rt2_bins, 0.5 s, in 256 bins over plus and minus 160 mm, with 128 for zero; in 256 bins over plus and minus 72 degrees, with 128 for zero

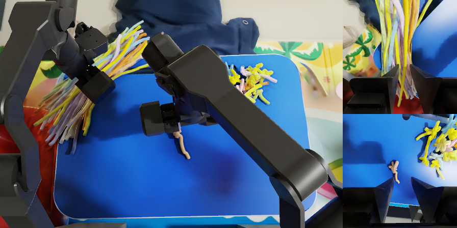R 293 -14 91, -2 -1 -100, 19 -98 0, 38. L 407 225 55, 0 -4 -100, -69 -72 3, 24. Camera 130 9 708, 28 2 -96, 1 -100 -2

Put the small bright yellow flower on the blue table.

0 187 83 126 120 116 69 140 129 151 178 128 127 128 116
